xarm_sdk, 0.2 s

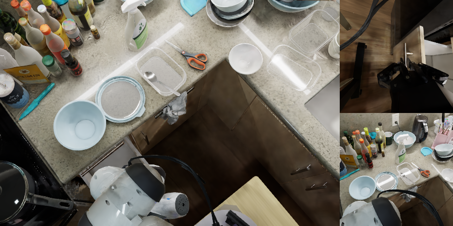R 322 89 -203, 32 46 -83, 93 2 37, 19. Camera 221 -22 1258, 22 -17 -96, -62 -78 0
arm.set_servo_cartesian([321.9, 88.7, -202.8, 155.9, -25.1, 102.1])
arm.set_gripper_position(184)

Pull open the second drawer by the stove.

arm.set_servo_cartesian([280.8, 90.9, -205.4, 163.0, -26.8, 98.9])
arm.set_gripper_position(181)
